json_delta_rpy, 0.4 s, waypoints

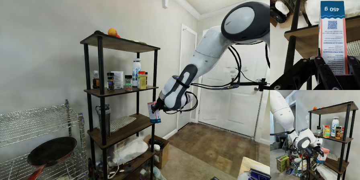R 635 -123 -170, 56 -14 -82, 26 97 1, 33. Camera 126 541 149, 74 -65 -17, -66 -75 1

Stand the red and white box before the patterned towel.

{"arm": {"position": {"x": 117.8, "y": -12.1, "z": -58.7}, "rotation": {"roll": -4.2, "pitch": -12.2, "yaw": 5.3}, "grip": 0.00}}
